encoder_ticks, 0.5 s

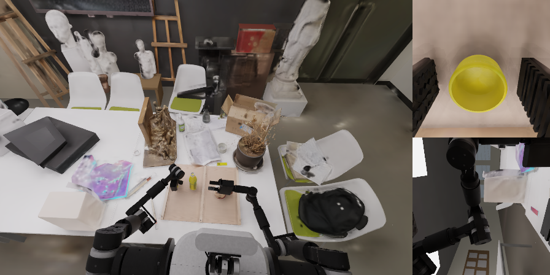R joints -76 92 75 -66 98 76 -12, 481 41 252, 1 100 7, 0 7 -100, 80. L joints -114 -86 130 -72 -18 90 53, 561 305 23, 0 1 -100, -100 0 0, 49. Camera -55 58 1410, 63 3 -78, 8 -100 3
1183,3098,2901,1298,3163,2908,1916,80,749,1066,3533,1224,1846,3067,2654,49

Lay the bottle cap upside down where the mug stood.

1183,3098,2901,1298,3163,2908,1916,80,739,1085,3520,1130,1826,3156,2648,80
